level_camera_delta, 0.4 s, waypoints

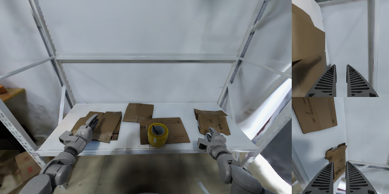R 402 574 502, 26 36 89, 10 -93 35, 37. L -309 518 559, 11 6 99, 11 -99 5, 32. Base. Camera 673, 1 54 84, 100 -1 0

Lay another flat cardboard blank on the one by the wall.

R500500500500500500501 L387527392500500501501 B500500500
